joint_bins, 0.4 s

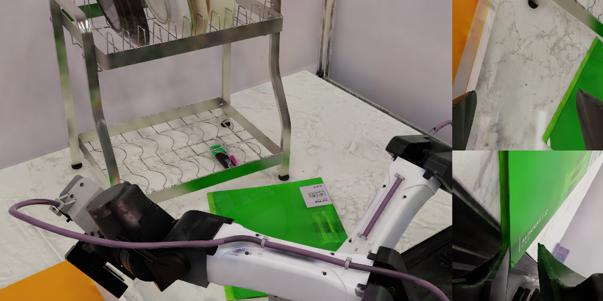R joints 95 142 98 -89 47 47, 72 -11 25, 76 -38 -52, 51 -15 85, 23. L joints 33 28 27 -32 35 -15, 216 319 170, 89 -11 -44, 15 -84 53, 84. Camera -481 626 826, 69 -48 -54, -57 -82 0

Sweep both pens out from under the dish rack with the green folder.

125 128 127 128 128 128 74 128 128 128 128 128 128 255
